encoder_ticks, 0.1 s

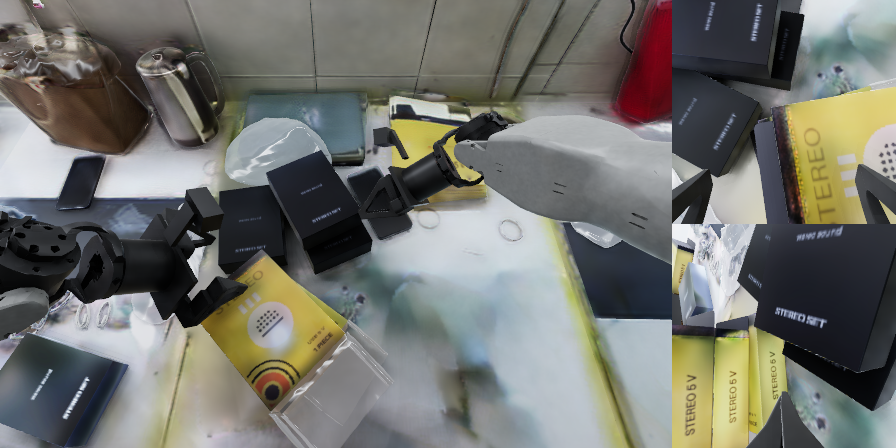R joints -59 -49 91 77 -80 -44 43, 556 -145 147, -15 77 -62, 51 -47 -72, 0. L joints 24 53 -57 -124 55 52 -10, 433 57 211, 36 -48 -80, -81 -59 0, 89. Camera 254 -105 639, 49 2 -87, 1 -100 -1
1371,1494,3081,2926,1133,1553,2541,0,2321,2654,1404,641,2677,2638,1934,89

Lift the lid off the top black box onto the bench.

1364,1509,3077,2882,1134,1552,2551,0,2424,2640,1350,711,2668,2646,2013,89
